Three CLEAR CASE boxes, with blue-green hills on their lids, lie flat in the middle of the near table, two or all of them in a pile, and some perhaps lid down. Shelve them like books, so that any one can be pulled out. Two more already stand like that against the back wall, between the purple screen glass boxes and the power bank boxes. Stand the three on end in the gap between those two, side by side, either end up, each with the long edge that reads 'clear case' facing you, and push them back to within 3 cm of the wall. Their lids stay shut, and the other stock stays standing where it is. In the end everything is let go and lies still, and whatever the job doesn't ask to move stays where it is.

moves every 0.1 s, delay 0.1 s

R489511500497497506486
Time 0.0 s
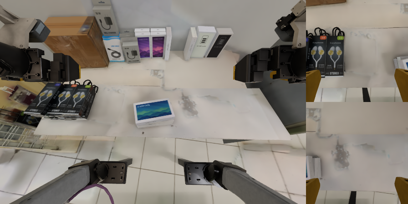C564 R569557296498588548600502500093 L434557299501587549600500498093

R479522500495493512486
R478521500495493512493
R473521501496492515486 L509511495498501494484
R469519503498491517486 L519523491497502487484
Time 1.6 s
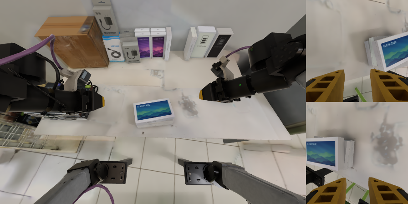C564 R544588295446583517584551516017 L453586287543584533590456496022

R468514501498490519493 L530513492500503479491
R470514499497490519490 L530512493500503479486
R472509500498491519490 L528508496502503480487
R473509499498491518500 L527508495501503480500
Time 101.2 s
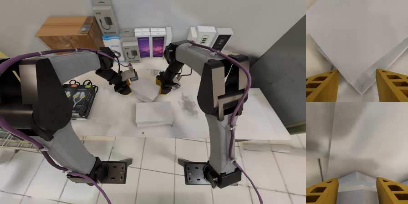C564 R507626327458588478529490405045 L466624330544589508530494405044

L499502493497500500500
L499502493497500500500
L500502494497500500500
L500502494
R501502501 L500502494
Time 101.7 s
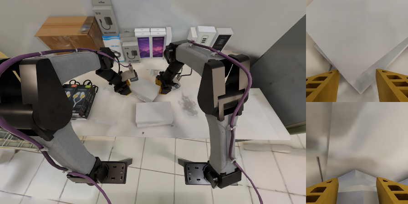C564 R507626327457587477529489405045 L466624329544590507529493405044

R501502501 L500501496
R501502502 L500500498
R501502502
R501502502
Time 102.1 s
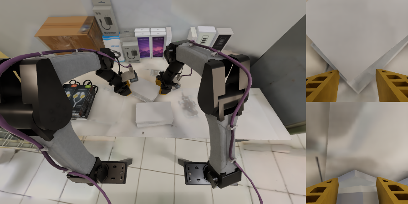C564 R507626327457587477529489405045 L466625328543590506529492405044

R495500500 L505500502
R490498498500499501500 L510499505500501499500
R485496499501499504500 L516498503500502497500
R479494500502498506500 L521496502499503494500
R476493500502498508500 L524495501499503492500
R473492500502498509500 L527494500499504491500
R473490502503498509500 L526487502502504491500
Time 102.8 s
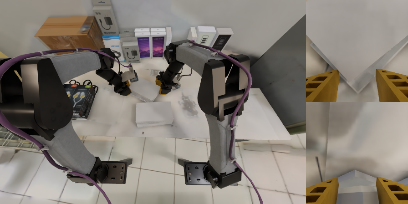C564 R507626327457587477529489405045 L466625328543590505529492405044

R473489503504498510500 L526479503504504491500
R473488504504498510500 L526472504506504491500
R472487505505498510500 L527465505508504490500
R472486506505498510500 L527459506510504490500
R471484508506498510500 L527453506512504490500
R470484507506497510500 L523455505511503491500
R469485506506495510500 L519458504511501491500
R468486505506494510500 L517465501509500491500
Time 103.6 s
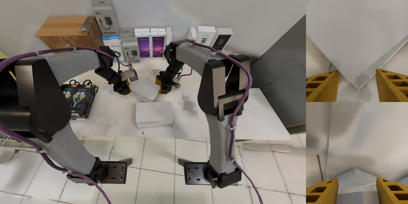C564 R506625328457587478529490405045 L466621329542590509530495405044

R466487503506493510500 L516470499507499491500
R464489502506493510500 L514474500507498491500
R462490502506492510500 L512474502507498490500
R463491502506493509500 L511474504508498491500
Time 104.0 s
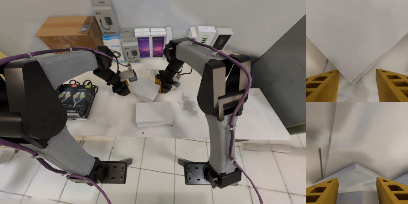C564 R506623327457587477533491406045 L464622326541591507533492406044

R466492502505493508500 L510472508510498491500
R468495501504494507500 L510473509511499492500
R470497500503494507500 L511472511512499492500
R473500499502495506500 L511470515513500493500
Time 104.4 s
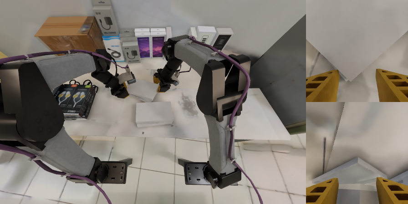C564 R504621328457588479535495407045 L463623323540591506537490408044

R476503497501496505500 L511469518514500493500
R476504497500496505500 L511469520514500493500
R476504497500496505500 L511469520514500493500
R476504497500496505500 L511469520514500493500
R476504497500496505500 L511469520514500493500
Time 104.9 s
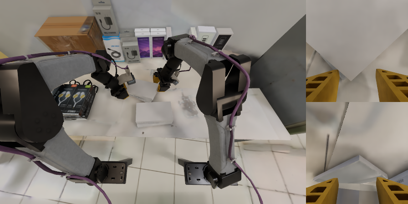C564 R504620329456588479536496407045 L462623322540591505537489408044

R476505496500497505500 L511469519514501493500
R476505496500497505500 L511469520514501493500
R476505496500497505500 L511469520515501493500
R476505496500497505500 L511469520514501493500
R476505496500497505500 L511469520514501493500
R476505496500497505500 L511469520514501493500
R476505496500497505500 L511469520515501493500
R476505496500497505500 L511469520514501493500
R476505496500497505500 L511469519514501493500
R500500500500500500500 L500500500500500500500
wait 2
R498500499 L501498503
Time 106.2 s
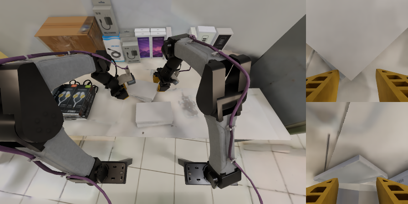C564 R504620329456588479536496407045 L462623322540591505537489408044

R498500499 L501498502
R492499499500499502500 L506497502501501497500
R486497499501498505500 L512495502502502495500
R484496499501498506500 L515488502504502494500
R480495499501498507500 L517481503505503492500
R481495499501498507500 L517473504508503492500
R481495499501498507500 L517465505510503492500
R480495499501498507500 L516461506512503492500
R479495499501498507500 L515457507514503492500
R476495498500498507500 L514458511515503492506
R473495497500499506500 L512461514515503492506
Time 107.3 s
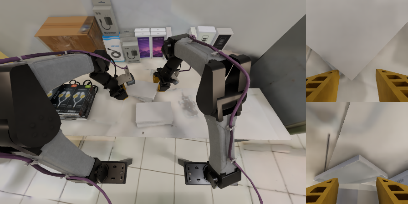C564 R503620329456587479536496407045 L462620319539592505537489408048

R471495496499499506500 L510466516515503492507
R469497494499499505500 L508469518515503492500
R466497493498499505500 L506469519515503492506
R465498492497499505500 L505469519516503492500
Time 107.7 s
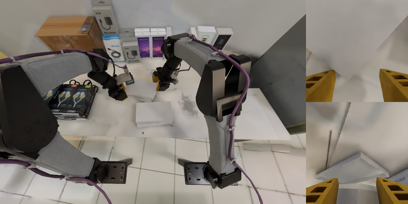C564 R502620329456587480536496407045 L461619319539592505537489408055

R469501493498499505500 L506473519515502492500
R474506492497500504500 L508476519514503493500
R478510492496500503500 L510483518511503493500
R480512492496500503500 L510489517510503493500
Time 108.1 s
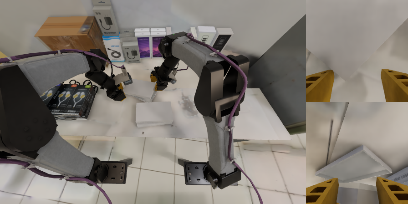C564 R500618329456587481535497407045 L459619319539592505538489408058

R480513492497499503500 L510493517508503493500
R480514492497499503500 L510494517508503494500
R481514492497499503500 L509497516507503494500
R482513493497499503500 L508497517507502494500
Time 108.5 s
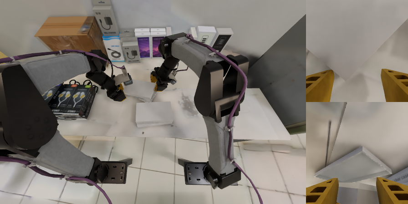C564 R500619328456587480535496406045 L459621319539592503538487408058

R483513493497500502500 L507497517507502494500
R484513494497500502500 L506498517507502495500
R484514493497500502500 L506499517507502495500
R485514494497499502500 L505500517506501495500
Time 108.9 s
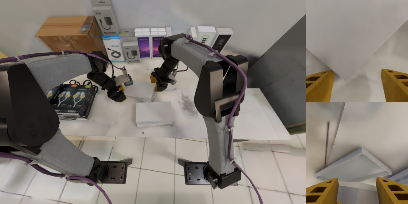C564 R500620328456587480535496406045 L459622319539592502537487408058

R485514494497499502500 L506500516506501495500
R484512495 L506500516506501495500
R484513494 L505499515506501495500
R484512494 L505499515506501495500
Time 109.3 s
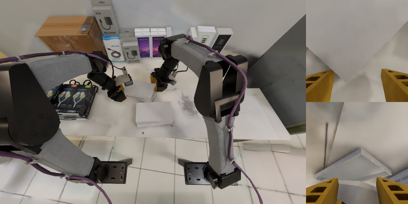C564 R500620328456587480535496406045 L459622319539592503537487408058

R484512494 L505499515505501495500
R484513495 L505499515505501495500
R484513494 L505499514505501495500
R484512494 L505498514505500495500
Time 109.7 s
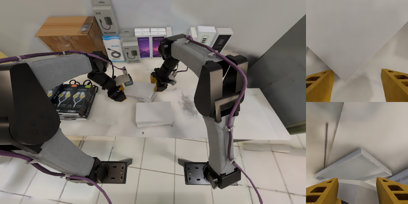C564 R500620328456587480535496406045 L459622319539592503537487408058

R485513494 L505498514505500495500
R484513494 L505498514505500495500
R484513494 L505498514505500495500
R484512494 L505498514505500495500
R484513494 L505498514505500495500
R500500500500500500500 L500500500500500500500
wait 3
R494499500500499502500 L504499500500501498500
R490498500501499503500 L508498499500501497500
R488497500501499504500 L510497499500501495500
R488497500501499505500 L510497499500501495500
R487497500501498505500 L511497498503508495500
R486496500502498505500 L512496498506515495500
R486496500502498505500 L512496499509521495508
R486496501501498505500 L513496499511524495508
R486497500501498505500 L514496501511523494510
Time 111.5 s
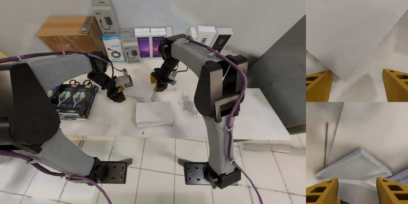C564 R500620328456587480535496406045 L459623319538592501525491404065

R486496501501499505500 L515495503512522493506
R487497501501499505500 L514495505510517493506
R488497501501499504500 L514495506509513493500
R490498501501499504500 L513495507507509494500
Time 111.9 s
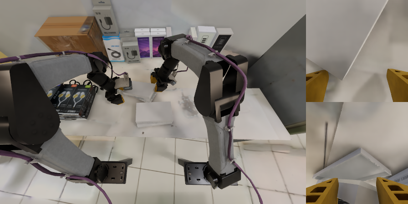C564 R500620328456587479535496406045 L458623318537593500513495401074

R492499501501499503500 L512496508507507494500
R492499501 L512496508506506494500
R492499501 L512496508506505494500
R492499501 L512496508506505494500
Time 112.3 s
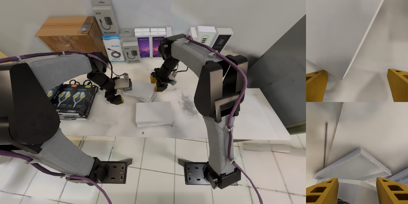C564 R500620328456587479535496406045 L458623318536593500511496401074

R492499501 L512496508506505494500
R492499501 L512495508506505494500
R492499500 L512496508506504494500
R492499501 L513496508506504494500
R492499501 L513495508506504493500
R492499501 L512495508506504493500
R492499501 L513495508506504494500
R492499501 L513496508506504494500
R492499501 L513496508506504494500
R492499501 L512495508506504493500
R491498500501500503500 L512488509508504494500
R491498500500500504500 L512482511510504494500
R491498500500500504500 L513475511512505494500
R491498500500499504500 L512468513515505494500
R491498500500500503500 L512465514516505494500
R490498501500501503500 L512461515518505494500
R490500501499503503500 L513463518518504494500
R490503502498505503500 L513467519517504493500
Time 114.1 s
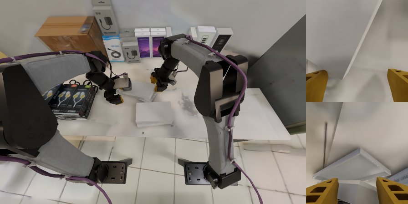C564 R500620328456587479535495407045 L458620318536593503510500401074

R490505502496506502500 L513471520516504493500
R490507502496507502500 L513474521516504493500
R489509502496507502500 L513475522516505493500
R489512502495507502500 L513476522516504493500
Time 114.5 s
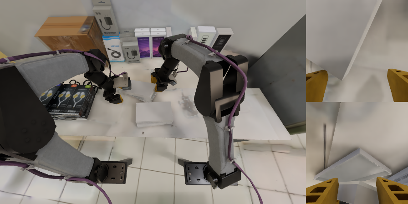C564 R500620328456587479531493405045 L458620318536593504510500401074

R489514502496505502500 L513481521514504493500
R489516501496504502500 L513486520513504493500
R489518501496503502500 L513491519511504493500
R489519500496503502500 L513496518509504493500
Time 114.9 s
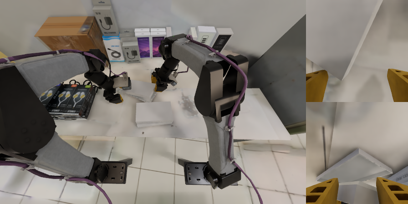C564 R501620328456587479529492405045 L458620319536593505510501401074

R489520500496502502500 L514499517507504493500
R489520500496502502500 L513500516507504493500
R489520500496502502500 L513499516507504493500
R489520500496501502500 L514497516508504493500
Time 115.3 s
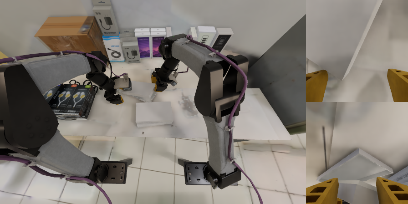C564 R500620328456587480528492404045 L458622318536593502510498401074

R490520499496501502500 L513498516508504493500
R490520499496501502500 L513500516507504493500
R490520499496501502500 L513501516507504493500
R490520499496501502500 L513501516507504493500
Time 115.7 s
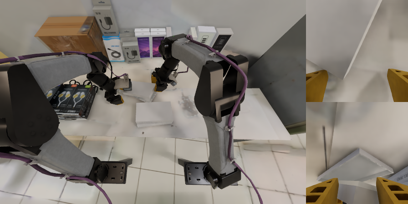C564 R500620328456587480528492404045 L458623318536593502510498400074

R490520499496501502500 L513501516507504493500
R490520499496501502500 L513501516507504493500
R490520499496501502500 L513500516507504493500
R490520499496501502500 L513500516507504493500
R490520499496501502500 L513500515507504493500
R490520499495501502500 L513500515507503493500
R490520499496501502500 L513500515507503493500
R490520499496501502500 L513500515507503493500
R490520499496501502500 L513500515506503493500
R490520499496501502500 L513500515506503493500
R490520499496501502500 L513500515506503493500
R490520499495501502500 L513500515506503493500
R500500500500500500500 L500500500500500500500
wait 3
R494500500500500502500 L507488506506502496500
R490498500501499504500 L514476512511503493500
R490498501501499504500 L513467516515503493500
R490498501501499504500 L513458519519503493500
R490498501501499504500 L513456521521504493500
R490498501501499504500 L513455524522504493500
R490502501500499504500 L513460526521504493500
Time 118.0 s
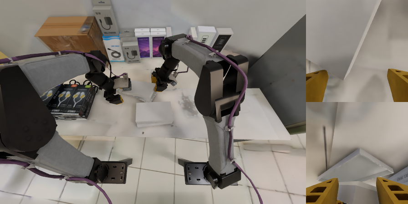C564 R501620328456587480528492404045 L457619318536593506509503400074

R490505500499499504500 L513467527520504493500
R490508500499499503500 L513470529520504493500
R490511500498499503500 L513470531521504493500
R490515500498499503500 L513471530520504493500
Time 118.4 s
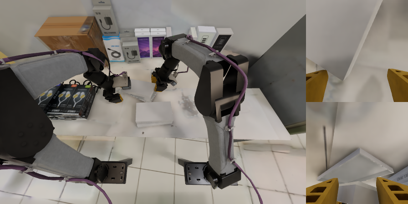C564 R500620328455587480528492404045 L457618319536593508509505401074

R490519500497499502500 L513472528519504493500
R491523499496499502500 L513479526516504493500
R491527499495499502500 L513486524513504493500
R491528499495499501500 L513493522510504493500
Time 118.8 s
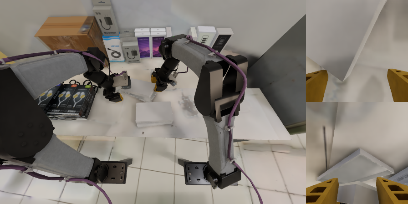C564 R500621328455587479528491404045 L457618321536593510509507401074

R492527499496499501500 L513497521509503493500
R492523500497499501500 L513501520508503493500
R492519500 L513499520508503494500
R492518500 L512500519507503494500
